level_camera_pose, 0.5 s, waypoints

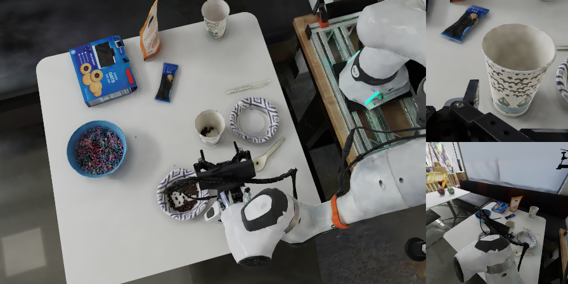R 11 996 287, -23 44 87, 97 0 25, 89. Camera 1126, 0 96 29, 100 0 0
R503749322477544587597500525089

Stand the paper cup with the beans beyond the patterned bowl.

R502749321476543587597500526089
